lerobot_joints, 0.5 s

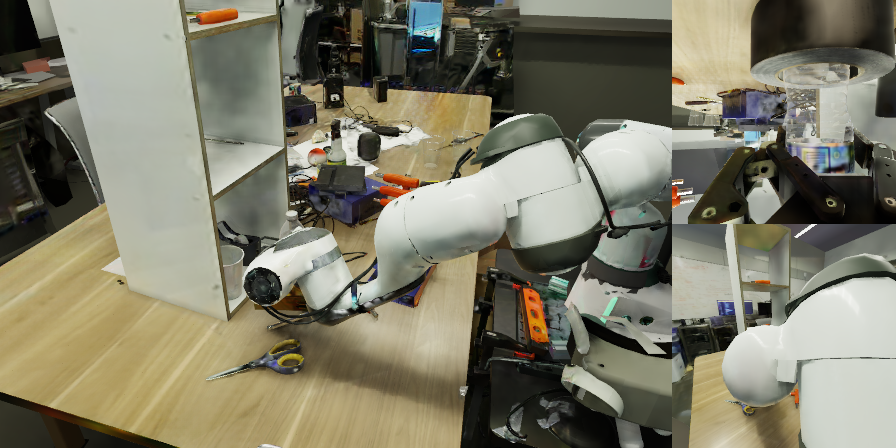R joints 65 78 -56 -90 -12 129 115, 678 33 109, 25 -89 -38, 96 27 0, 56. Camera 258 896 726, 29 -82 -50, -94 -34 0
{"j1.pos": 65.1, "j2.pos": 77.8, "j3.pos": -56.3, "j4.pos": -90.4, "j5.pos": -12.0, "j6.pos": 128.8, "j7.pos": 115.4, "grip.pos": 68}

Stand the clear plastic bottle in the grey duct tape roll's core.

{"j1.pos": 63.9, "j2.pos": 77.9, "j3.pos": -55.7, "j4.pos": -89.3, "j5.pos": -10.8, "j6.pos": 129.0, "j7.pos": 114.8, "grip.pos": 19}
